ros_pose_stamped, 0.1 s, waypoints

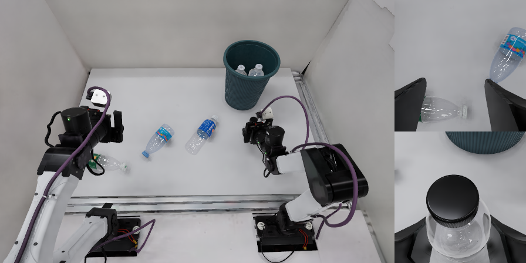R 382 -233 65, 92 21 -32, 22 -98 -2, 52. L 288 283 245, 86 -9 -51, -14 -99 -6, 67. Camera -108 11 854, 52 -2 -86, -2 -100 1
right_pose: {position: {x: 0.3817, y: -0.2327, z: 0.0646}, orientation: {x: -0.809, y: -0.083, z: -0.577, w: 0.072}}
right_gripper: {position: 0.0518}
left_pose: {position: {x: 0.2882, y: 0.2832, z: 0.2451}, orientation: {x: 0.865, y: -0.079, z: 0.495, w: 0.008}}
left_gripper: {position: 0.0665}

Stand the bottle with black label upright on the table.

right_pose: {position: {x: 0.3761, y: -0.2342, z: 0.0618}, orientation: {x: -0.805, y: -0.082, z: -0.582, w: 0.075}}
right_gripper: {position: 0.0111}
left_pose: {position: {x: 0.2881, y: 0.2831, z: 0.2450}, orientation: {x: 0.865, y: -0.078, z: 0.496, w: 0.006}}
left_gripper: {position: 0.0661}
